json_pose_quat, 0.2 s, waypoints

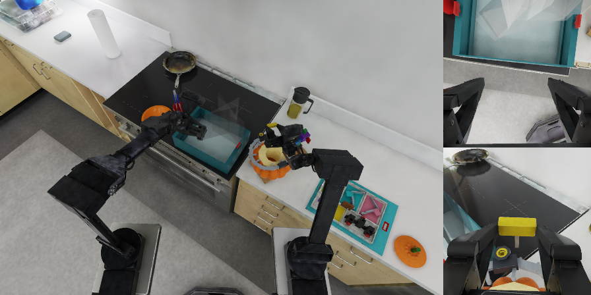R 533 -227 223, 92 31 -24, 31 -95 -4, 44. L 432 108 303, 43 -18 -88, -38 -93 0, 78. Camera -99 -23 1082, 51 2 -86, 5 -100 1
{"right": {"position": [0.533, -0.227, 0.223], "rotation": [0.114, -0.779, -0.112, -0.606], "gripper": 0.044}, "left": {"position": [0.432, 0.108, 0.303], "rotation": [0.049, 0.952, -0.187, 0.237], "gripper": 0.078}}

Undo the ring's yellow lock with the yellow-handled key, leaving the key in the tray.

{"right": {"position": [0.525, -0.245, 0.223], "rotation": [0.049, -0.777, -0.031, -0.626], "gripper": 0.000}}
